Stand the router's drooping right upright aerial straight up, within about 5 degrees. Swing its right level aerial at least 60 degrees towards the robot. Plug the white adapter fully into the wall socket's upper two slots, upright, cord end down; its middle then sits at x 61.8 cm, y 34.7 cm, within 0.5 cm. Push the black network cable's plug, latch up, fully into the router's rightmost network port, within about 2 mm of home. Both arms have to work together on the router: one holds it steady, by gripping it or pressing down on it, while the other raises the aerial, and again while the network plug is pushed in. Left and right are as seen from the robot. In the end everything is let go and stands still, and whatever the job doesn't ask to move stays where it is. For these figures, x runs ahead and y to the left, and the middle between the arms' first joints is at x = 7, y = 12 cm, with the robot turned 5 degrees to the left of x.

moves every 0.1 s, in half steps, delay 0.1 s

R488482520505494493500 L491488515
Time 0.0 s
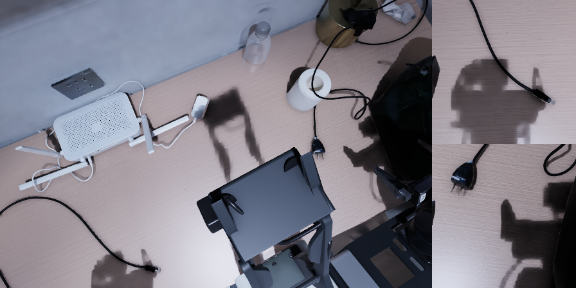C580 R590640271462564567586498551101 L450631197467553578592501539101

R477464542510488490500 L484474528501500502500
R470456555510488487500 L479472538
R466462556510484487500 L477478539499500498500
R467468561511486486500 L476482540
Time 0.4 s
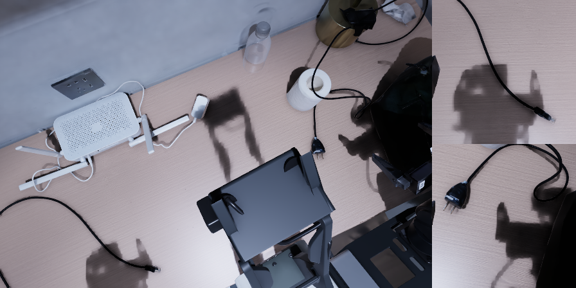C580 R586634278462562569581488557101 L447625202466550580592501539101

R464472560510486487500 L477486542497500500500
R479484538504492492500 L486494527
R476488540504492492500 L479498525494496499500
R461484547508484491500 L479492535499500498500
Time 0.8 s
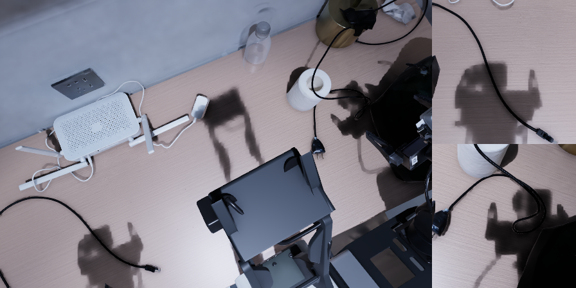C580 R581629288462561570576477561101 L443622208466549580592501539101

R472490538505490493500 L483494527
R468496536505488493500 L483502527
R458494547508482491500 L479496535
R465498536503486495500 L483498529497500500500
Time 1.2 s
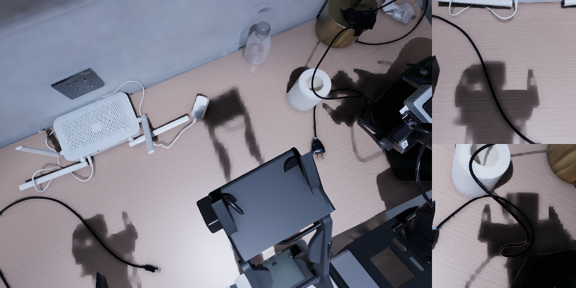C580 R575626296458559569568470567101 L440619214465548580592501540101

R466500538505488493500 L483502529
R451500545509484492500 L481500536500500500500
R458502534505486496500 L487502531
R453510528505484496500 L487510531
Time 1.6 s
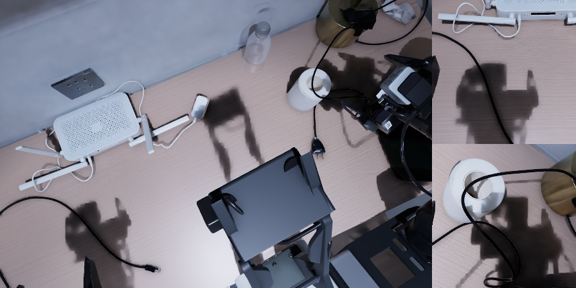C580 R567626304455558568560463571101 L436617220464546581592501540101

R447508536508482494500 L485508538
R451510529505484496500 L485506533
R449514526505484496500 L487512531497502500500
R438514525507480497500 L483510537
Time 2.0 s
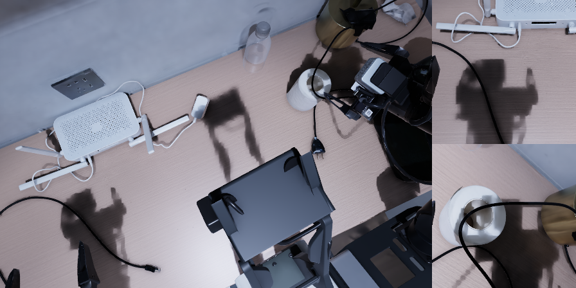C580 R559627310450556566551458575101 L433617226464546581592501540101

R444516520505484496500 L488512533
R443520515505484496500 L489514534
R432518514509480498500 L489514537499500498500
R438520512506482498500 L489514534
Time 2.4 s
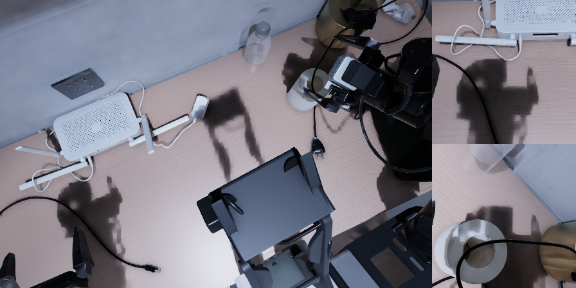C580 R548629314444554562541453578101 L430617232464545581592501540101

R436524503506482498500 L492520535
R429522501507480499500 L492520538
R431526497504482499500 L493520536
R431528491506482498500 L496524534499502498500
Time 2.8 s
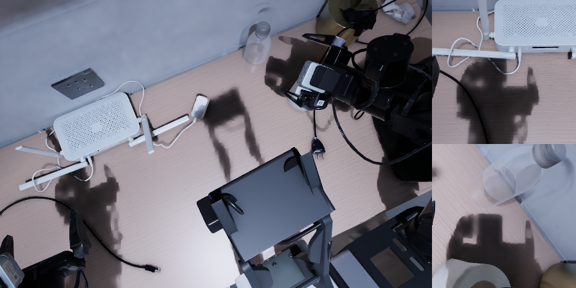C580 R535633315437552558531448580101 L429618238463545582591501541101

R426524485508480501500 L498522535
R425526481507480502500 L498526535
R427528474507480499500 L501528536
R426526470507482499500 L501526536
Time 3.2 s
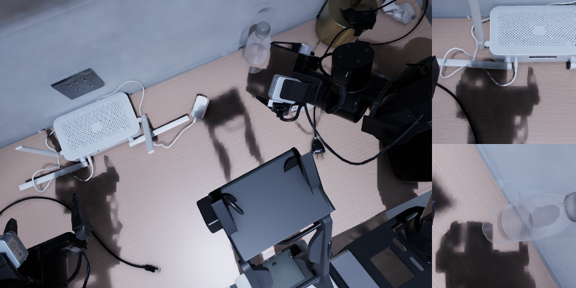C580 R522637312430548552521443580101 L428620245463543582591500540101

R427524467507482502500 L503528536497500500500
R450518476504486502500 L503522526
R453518471503488500500 L507526525
R444516463507486502500 L507524528
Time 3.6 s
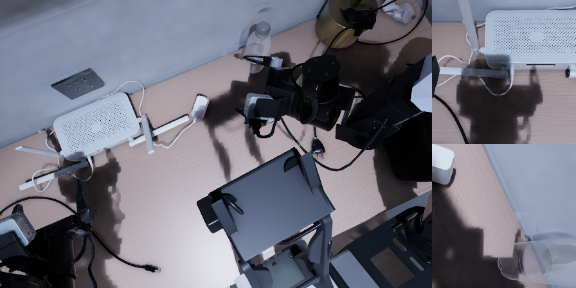C580 R510641307425546547513440579101 L428623250463543582591501541101

R434520453508482504500 L509526534
R455520464503486500500 L509524524
R457516463504488502500 L509526524
R449510456508486504500 L511526527499500498500
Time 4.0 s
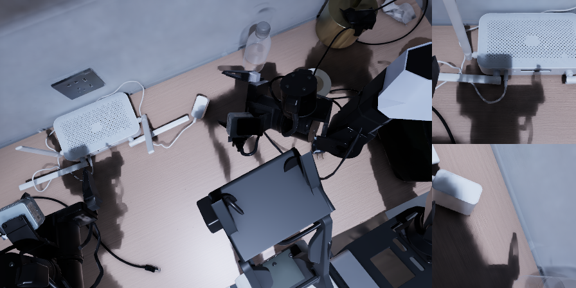C580 R501644300420543542507437577101 L429626255463543582591500541101

R441518443505482503500 L514528533
R460518457503488500500 L513528523
R463512458504488502500 L515528521
R457508447507486505500 L516528526
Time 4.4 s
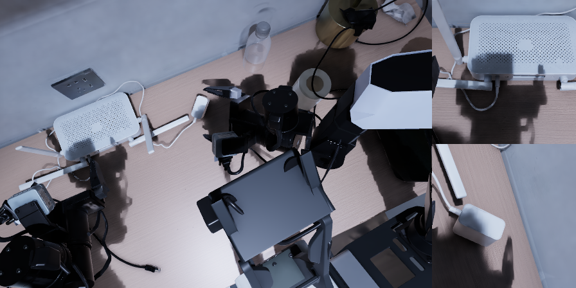C580 R492646292416541536501434575101 L430629260463543582591500542101

R452510438507486505500 L518530529
R467514450504488502500 L518528522
R473510457504490502500 L517526517
R475506463504492502500 L515522516
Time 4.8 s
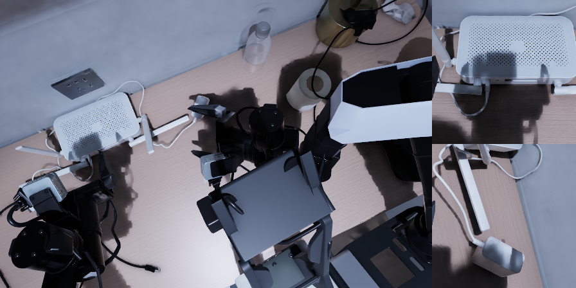C580 R485648283413538531496431573101 L433632264463543582591500542101

R477504462503492503500 L514522514500500500500
R482506468501494502500 L513518513
R485504476501496502500 L512520508
R486502480503496503500 L511518507
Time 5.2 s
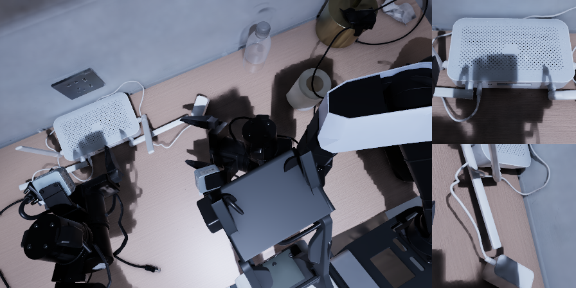C580 R482648277411536528495430571101 L434634266462542583591499542101

R489504483503496500500 L508514507
R490506482503496500500 L508512507
R490504482 L508510507
R489504480501496502500 L508510507
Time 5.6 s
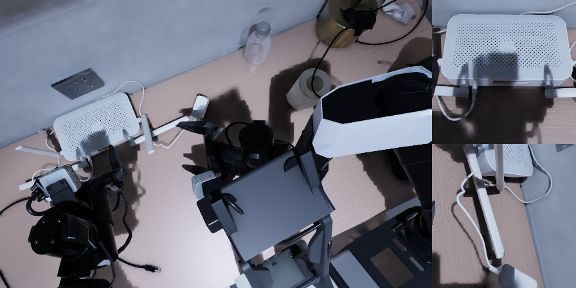C580 R480648275410535528494429570101 L436635267462542582591499542101

R491502486 L505510506
R495502494 L503508503
R497502497 L501506502
R497500497 L501506502
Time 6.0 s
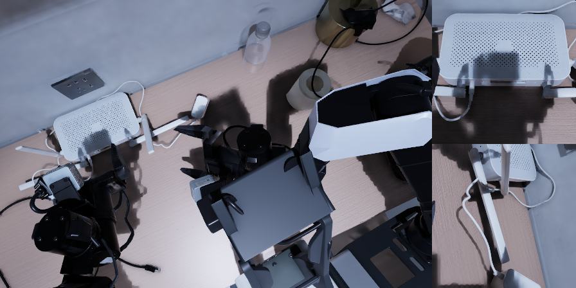C580 R479648273410534527494429570101 L436636268462543582591499542101

R497502497 L501506502
R497502497 L501506502
R497502497
hold
hold
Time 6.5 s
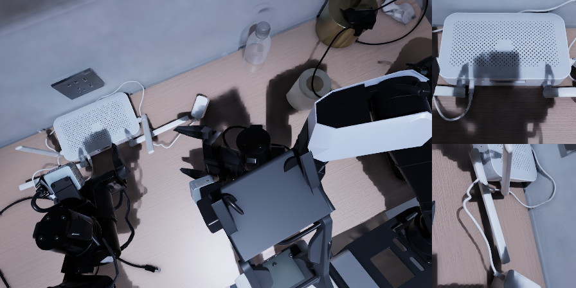C580 R479649273410534527494429570101 L436637268463543582591499542101

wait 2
R491504502500498500460 L485522510491500495460
R483508504500498500460 L469546522481500492460
R479512506502500499462 L453556525478498492460
R481514508500502497481 L451560525477498490460
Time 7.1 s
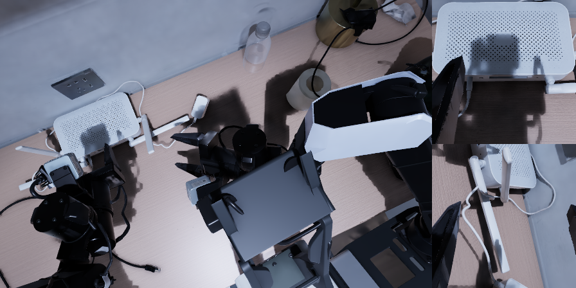C580 R476649273409533526494429570062 L434642271466551579592499540061

R479514506499502498493 L449564523475498492460
R478512508 L449564526475498492462
R479514509 L452566526477498490477
R479514509 L455570524477498490495
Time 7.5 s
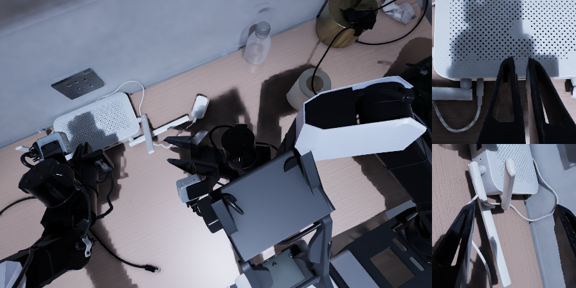C580 R472651273409533526493428569049 L426653277470565570592500540002

R481514508 L458566518478498492500
R481512508 L467572514481498492500
R481512508 L473574511484496493500
R484510508 L481572508485498494500
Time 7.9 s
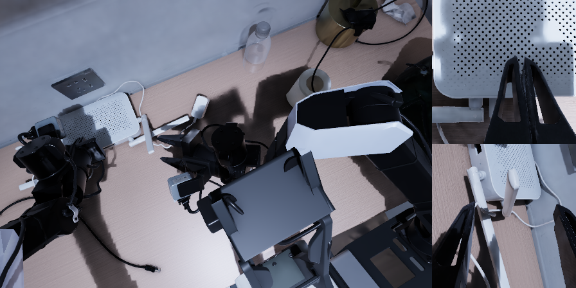C580 R468653275410534526493428569049 L420664282473574562592500540000

R492508506 L487552503489500496500
R485512507 L493538498
R476514509 L495530497
R482512507 L496520498
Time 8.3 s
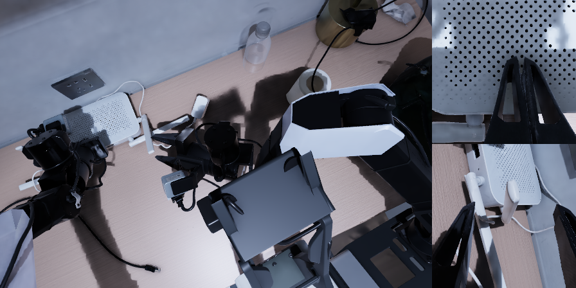C580 R464654275409533526493428569049 L418673283475578557592500540000

R485512507 L495520497
R484510508 L496526495
R485510510 L497530493
R491508508 L498532491
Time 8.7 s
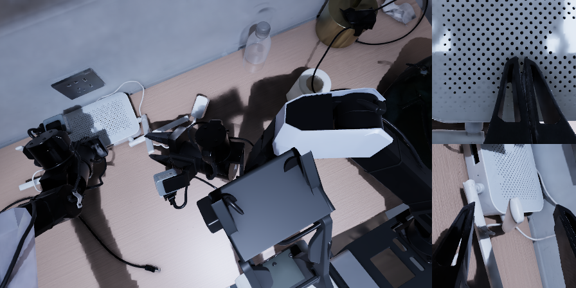C580 R461655276409534526493428569049 L418673284475577559592500540000

R492508506 L497532490
R489508506 L498530488495498497500
R487510506 L500532487493498498500
R489508506 L498532488493498498500
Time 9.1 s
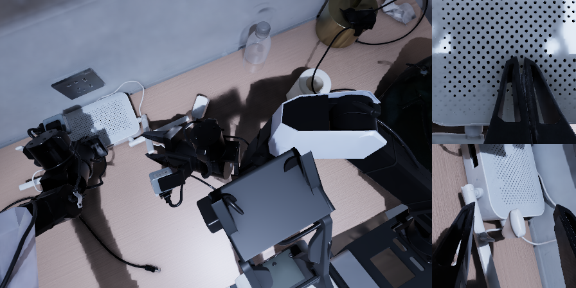C580 R458656277409534526493428569049 L418673284474576559592500540000

R494506505499500498469 L500532487493500498500
R500504503499500498469 L498530488495500497500
R501502504500500500483 L498530488493498498500
R503504503 L500532487493498498500
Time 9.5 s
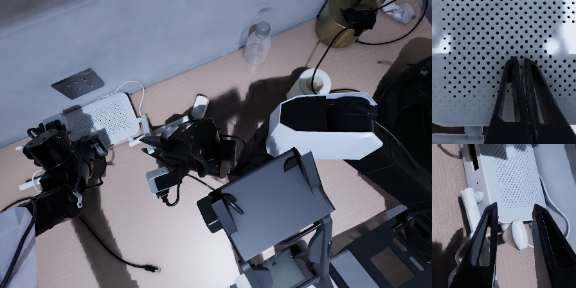C580 R457657277409534526493428569020 L418673284475576559592499540000

R503504503 L500530487493500498500
L500532487493500498500
L500530487493498498500
L500530487493498498500
L500530487493500498500
L500530487493500498500
L500530487493498498500
L500530487493498498500
L500530487493500498500
L500530487493500498500
L500530487493498498500
R496490508485504504500 L500530487493498498500
R493482516472506507500 L500530487493500498500
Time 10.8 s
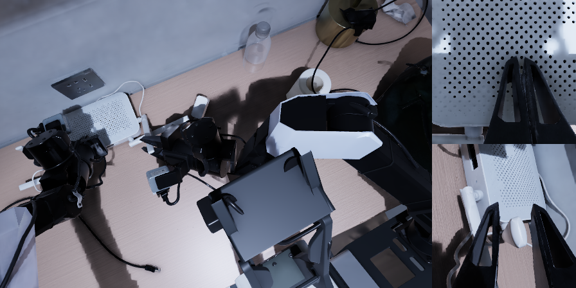C580 R457657278410534525493430571019 L418673284475576559592499540000

R489472527471508508500 L500530487493500498500
R487466534470508511500 L500530487493498498500
R487466534469508510500 L500530487493498498500
R487468539469508510500 L500530487493500498500
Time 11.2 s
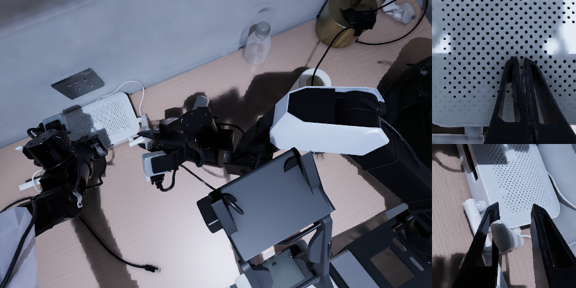C580 R456655281409536520499449586019 L418673284475576559592499540000

R486466543470510511500 L500530487493498498500
R485468548471510508500 L500530487493498498500
R483472549471508508500 L500530487493500498500
R483474552471510508500 L500530487493500498500
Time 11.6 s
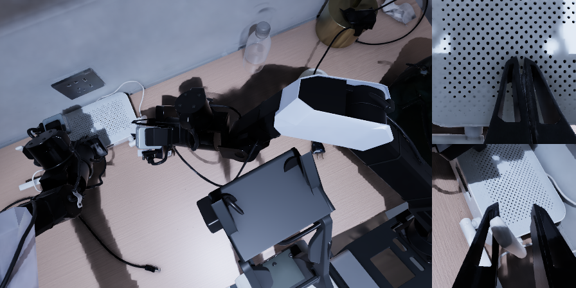C580 R453651286408536516505471596019 L418673284475576559592499540000

R483480549472510507500 L500530487493498498500
R486486543478508505500 L500530487493498498500
R489488537484506505500 L500530487493500498500
R495492525491504505500 L500530487493500498500
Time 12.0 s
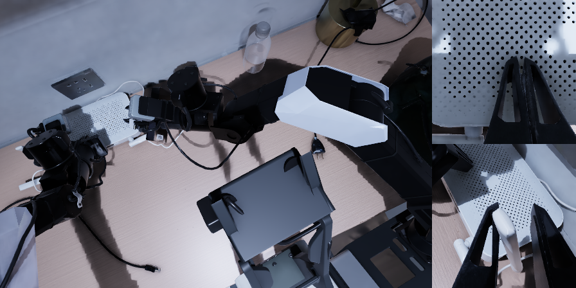C580 R450648293407535512510491599019 L418673284475576559592499540000

R496494524493504503500 L500530487493498498500
R496494524491504502500 L500530487493498498500
R495494525491504502500 L500530487493500498500
R496496527491506502500 L500530487493500498500
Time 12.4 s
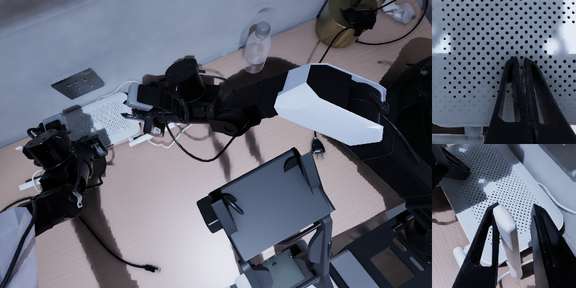C580 R449648296407535511511499599019 L418673284475576559592499540000

R496496527491506502500 L500530487493498498500
R496496524491504502500 L500530487493498498500
R498496520 L500530487493500498500
R500496516 L500530487493500498500
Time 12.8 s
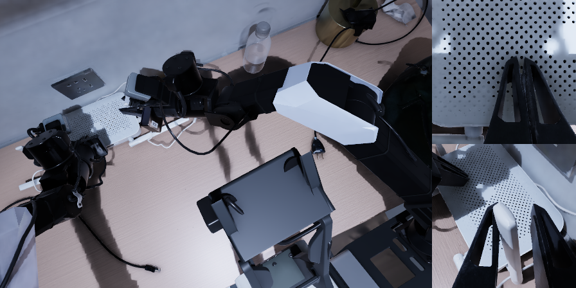C580 R448648298407535509512506599019 L418673284475576559592499540000

R503496513 L500530487493498498500
R502496512 L498530488493498498500
R502496512 L500530487493500498500
R502496512 L500530487493500498500
R502496512 L500530487494498499500
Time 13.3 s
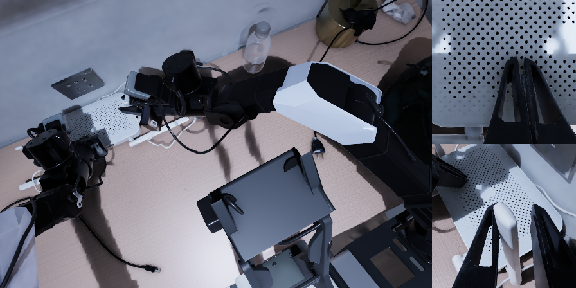C580 R447648298407535509512506599019 L418673284475576559592499540000

R502496509 L500530487494498499500
L498528488493498498500
L500530487493500498500
L500530487493500498500
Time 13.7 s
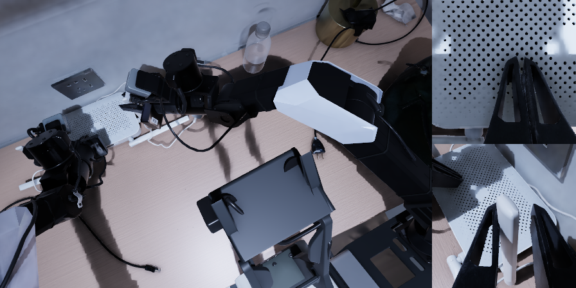C580 R448648300407535511513505599019 L417673284474576560592499540000

L500530487493498498500
R500498500500500500523 L502500480493498498500
R499498498500500500523 L507472471493500498500
R498500494500500500512 L507462474
R522496490 L508448475497506500540
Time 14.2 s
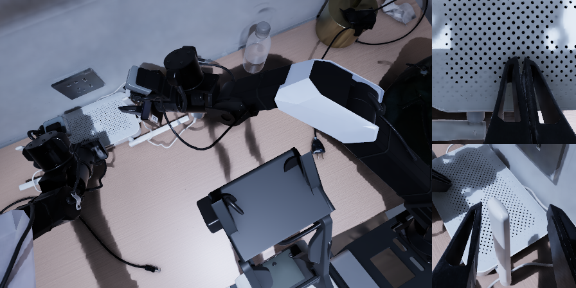C580 R448647301407534512514505599041 L419672281475579556592500540000

R548488487 L512440470498514501540
R558482486500496497500 L517450458497524500534
R558482486 L519462454496530501514
R539510478511490491500 L516474446494532502500
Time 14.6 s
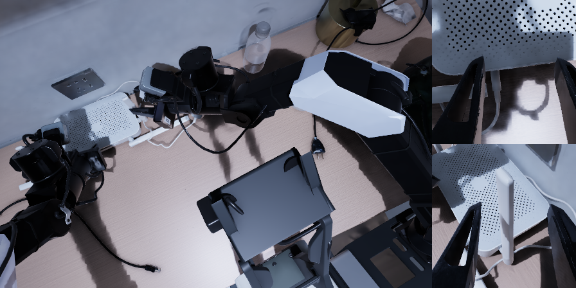C580 R456644299407534511514505599041 L423664275483580557597501526043

R520536468519482485500 L519478444493534501500
R508552460518478481500 L517480442491532502500
R503562456519476479500 L517480445491532502500
R494560461516478482460 L520480445493534501500
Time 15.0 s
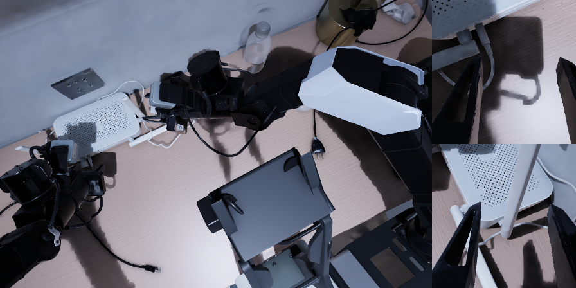C580 R461649295409542507503491600041 L428662265497584554600503499044

R486556467513482484460 L519482444493534501500
R474550480510488490474 L519484444493534501500
R464548488506492495494 L520486445493534501500
R457550494 L520490445494532499500
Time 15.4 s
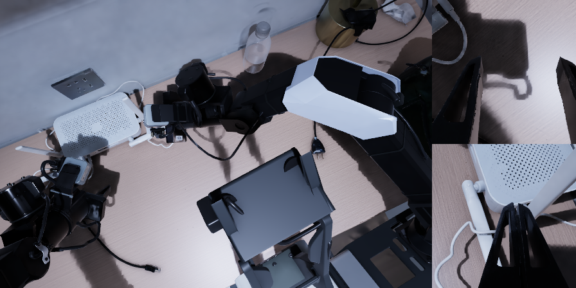C580 R457659291413549501492483598000 L433660254511587548596503471044

R455552495 L520494445495534497500
R455552498 L520498445496534495500
R456552500 L518500446496532495500
R469544500 L518502446498532494500
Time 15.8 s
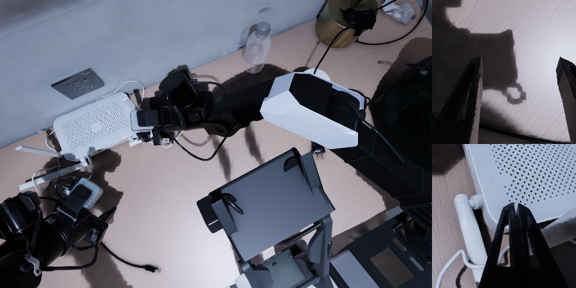C580 R448667291413549501490482598000 L439660244525588541584501446044

R482538500 L518504449499532493500
R490534498 L518508449499530493500
R493528498 L518512449499530493500
R496532495 L521514450500530490500
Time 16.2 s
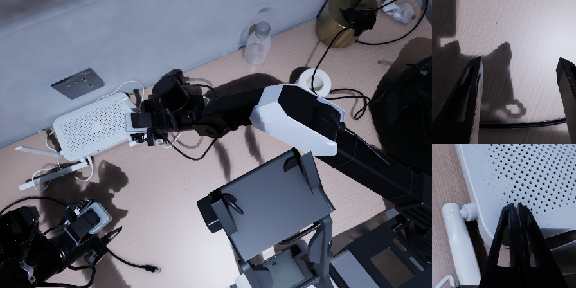C580 R444673292413549501491482598000 L443660235538586534567500426044

R498540491 L521518450498530488500
R502536490 L519522451500530487500
R507534489499498493500 L521522450500530484500
R508536488498498491500 L521524450499530483500
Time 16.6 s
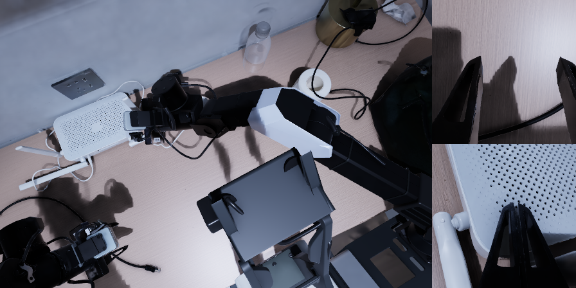C580 R443673293411546501492481598000 L448663226551582525545499411044

R508536488498498491500 L521526450500530484500
R508534488498498491500 L519528451500530484500
R510536487498498491500 L521526452499530483500
R510536487498498491500 L520524455497528484500
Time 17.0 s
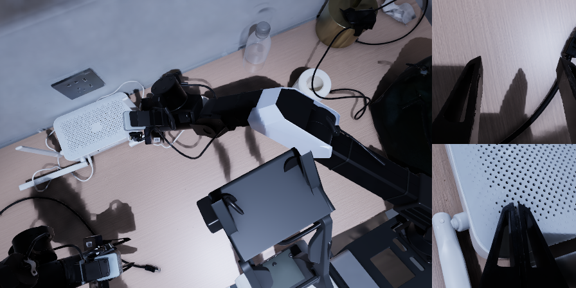C580 R443673293411546501492481598000 L452667216563576512520499402044

R508534488499498493500 L518520462498522488500
R508534488498498491500 L513516469500518490500
R508534488498498491500 L508510481498510494500
R508534488498498491500 L506508482496508495500
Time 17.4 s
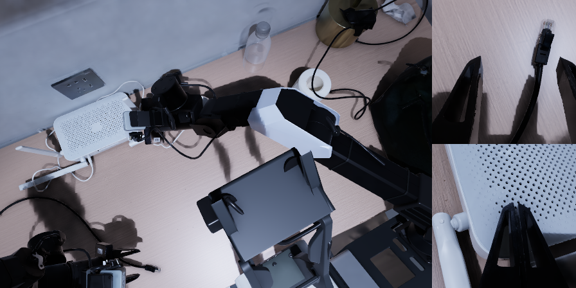C580 R443673293411546501491481598000 L455671210570571502503500400044

R508534488497498493500 L506508482501510494500
R508534488498498494500 L507508484499510493500
R508534488499498493500 L507508484498508494500
R510534487498498491500 L506506485499508496500
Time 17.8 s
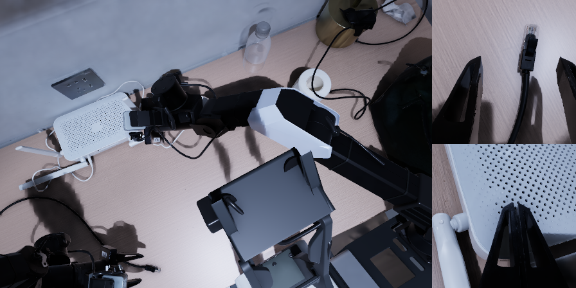C580 R442673293411546501491480598000 L457672207572569497496501400044

R510534487498498491500 L506506485499508496500
R510534487498498491500 L504504486497506497500
R510534487498498491500 L504502492
R510534487498498491500 L502500496
